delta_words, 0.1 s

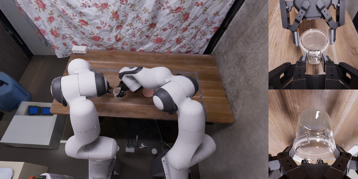R -118 1061 637, -66 75 -1, 1 -1 -100, 76. L -177 1044 640, 72 69 -4, -5 0 -100, 28. Camera 1141, 1 85 53, 100 -2 0

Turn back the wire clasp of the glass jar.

R right 5 down 1 away 5 cw 1 close 40 L right 3 down 3 away 8 tipnear 1 cw 2 tipright 15 close 28
